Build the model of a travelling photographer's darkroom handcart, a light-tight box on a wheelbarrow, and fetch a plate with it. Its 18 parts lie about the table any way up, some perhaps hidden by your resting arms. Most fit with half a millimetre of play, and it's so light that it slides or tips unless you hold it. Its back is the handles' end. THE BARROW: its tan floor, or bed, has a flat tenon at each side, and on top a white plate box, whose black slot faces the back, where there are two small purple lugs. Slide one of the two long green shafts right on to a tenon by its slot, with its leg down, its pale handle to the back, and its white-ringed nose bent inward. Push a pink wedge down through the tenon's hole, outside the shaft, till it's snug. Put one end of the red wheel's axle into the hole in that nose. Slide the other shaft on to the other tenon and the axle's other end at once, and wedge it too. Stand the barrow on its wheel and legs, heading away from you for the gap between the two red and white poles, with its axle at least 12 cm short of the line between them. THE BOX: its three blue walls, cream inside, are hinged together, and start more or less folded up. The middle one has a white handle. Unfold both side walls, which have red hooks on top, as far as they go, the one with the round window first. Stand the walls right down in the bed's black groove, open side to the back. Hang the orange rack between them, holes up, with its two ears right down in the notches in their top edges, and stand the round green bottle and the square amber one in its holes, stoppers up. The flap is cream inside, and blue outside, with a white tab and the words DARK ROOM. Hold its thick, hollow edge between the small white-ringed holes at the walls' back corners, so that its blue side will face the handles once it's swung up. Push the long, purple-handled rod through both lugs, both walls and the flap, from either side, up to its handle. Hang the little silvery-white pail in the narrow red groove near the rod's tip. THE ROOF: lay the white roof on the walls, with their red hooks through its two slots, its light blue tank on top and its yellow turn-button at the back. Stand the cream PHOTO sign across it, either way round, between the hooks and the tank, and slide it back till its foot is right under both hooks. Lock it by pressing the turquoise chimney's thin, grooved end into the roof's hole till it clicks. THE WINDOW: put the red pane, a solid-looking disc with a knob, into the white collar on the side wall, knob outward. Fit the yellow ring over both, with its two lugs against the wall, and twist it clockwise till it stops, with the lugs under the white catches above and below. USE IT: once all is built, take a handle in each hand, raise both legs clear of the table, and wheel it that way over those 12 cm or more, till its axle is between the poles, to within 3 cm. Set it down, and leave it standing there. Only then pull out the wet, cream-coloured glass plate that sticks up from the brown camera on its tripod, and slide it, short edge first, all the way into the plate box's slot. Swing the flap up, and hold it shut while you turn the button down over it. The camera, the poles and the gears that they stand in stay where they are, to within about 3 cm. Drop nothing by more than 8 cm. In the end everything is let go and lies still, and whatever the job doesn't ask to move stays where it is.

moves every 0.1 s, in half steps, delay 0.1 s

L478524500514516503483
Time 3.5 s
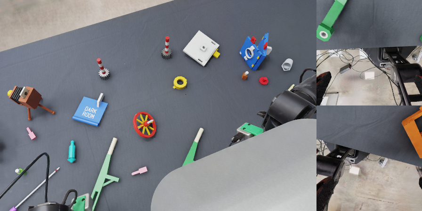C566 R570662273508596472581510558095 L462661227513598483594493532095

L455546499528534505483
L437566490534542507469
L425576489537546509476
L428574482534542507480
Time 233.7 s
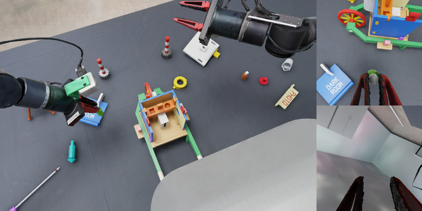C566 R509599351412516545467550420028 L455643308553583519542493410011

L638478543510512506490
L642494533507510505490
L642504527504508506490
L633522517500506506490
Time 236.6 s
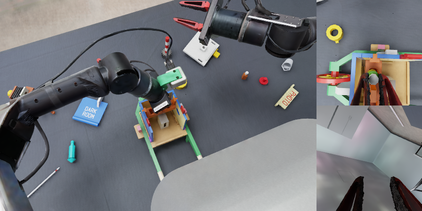C566 R509599351412516545467550420028 L504653320546587519538500407011

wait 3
L502502494
L505502493
L504502495
L503500497
L503500497
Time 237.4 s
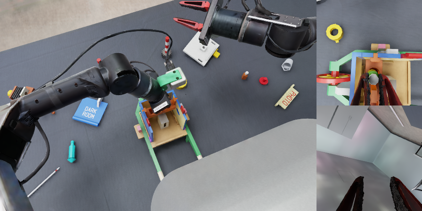C566 R509599351412516545467550420028 L504653320545587519537501407010

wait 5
L503500499499500497490
hold
hold
L499504502
L499506504
L499508502
L499510502
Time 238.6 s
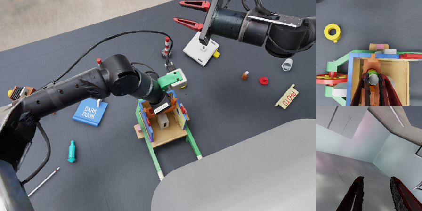C566 R509599351412516545467550420028 L505654319546587518537500407010

L500512500
L500516500
L500516500
L499514502
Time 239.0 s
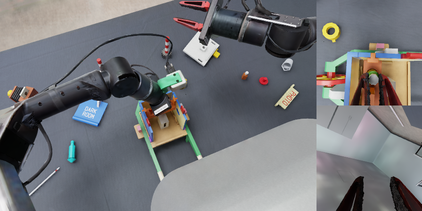C566 R509599351412516545467550420028 L505657319546587518537499407010

L499510502
L499508502
L502504501
hold
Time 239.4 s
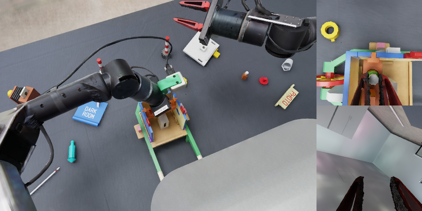C566 R509599351412516545467550420028 L505658319546587518537499407010

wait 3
R519524523478514502500 L500502500500500500514
R533548546457526504500 L500502500500500500512
R552562564443536507500 L500502500500500500509
R562568570437542511500
